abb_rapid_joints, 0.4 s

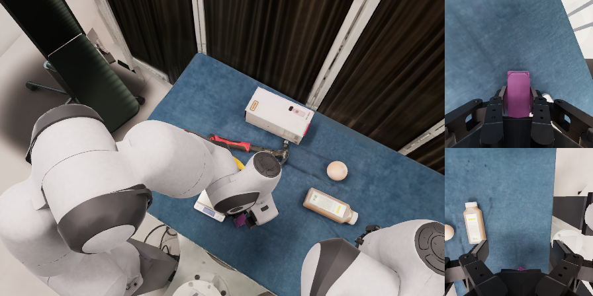R joints 1 -40 0 -154 -1 113 45, 329 -245 310, -2 -2 -100, -100 -4 2, 85. L joints 0 17 -29 -146 4 148 39, 323 27 35, -25 2 -97, -85 46 23, 29. Camera 161 -19 1092, 28 18 -94, 55 -84 0
T_ROB_R: MoveAbsJ [0.9,-39.6,0.4,-153.8,-0.6,113.1,44.5], vmax, fine, tool0;
T_ROB_R: g_MoveTo 84.9;
T_ROB_L: MoveAbsJ [-0.4,17.0,-29.5,-146.1,4.3,147.6,39.4], vmax, fine, tool0;
T_ROB_L: g_MoveTo 28.8;

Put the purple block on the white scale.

T_ROB_L: MoveAbsJ [6.5,6.7,-33.0,-152.5,-7.5,149.3,53.8], vmax, fine, tool0;
T_ROB_L: g_MoveTo 0.4;
